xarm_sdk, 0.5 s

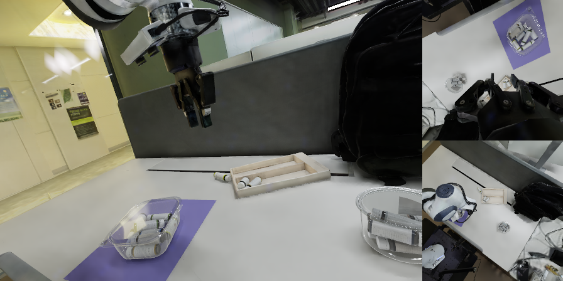R 516 -84 275, -1 -2 -100, 41 91 -2, 45. Camera 154 -334 341, 82 52 -24, 48 -85 -22
arm.set_servo_cartesian([516.0, -84.2, 275.3, -178.6, -0.2, 156.1])
arm.set_gripper_position(460)

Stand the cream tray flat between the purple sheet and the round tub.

arm.set_servo_cartesian([584.3, -119.0, 232.8, -178.9, 0.1, 145.7])
